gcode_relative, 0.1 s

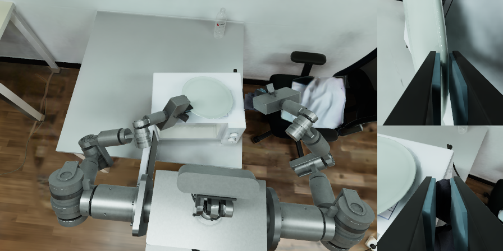R 504 -211 146, 64 36 -67, 45 -89 -5, 10. L 437 85 76, 56 -57 -60, -41 44 -80, 6. Camera -37 54 1063, 37 2 -93, 10 -100 2

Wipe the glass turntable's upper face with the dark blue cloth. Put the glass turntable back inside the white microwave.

T1 G91 G1 X8.3 Y13.7 Z-1.4 A0.5 B0.5 C1.1 S0.0
T2 G91 G1 X0.9 Y2.3 Z-7.4 A0.0 B0.0 C0.0 S0.0
